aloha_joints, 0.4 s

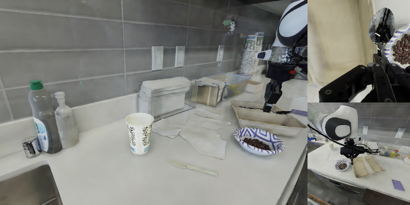R joints -9 -11 -19 -147 -2 138 -51, 392 -198 113, 3 3 -100, -42 91 1, 7. Camera 230 488 345, 72 -59 -36, -63 -78 2
[-0.159, -0.193, -0.329, -2.561, -0.027, 2.400, -0.897, 0.08]

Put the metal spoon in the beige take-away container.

[-0.179, -0.015, -0.408, -2.480, 0.011, 2.474, -1.175, 0.00]
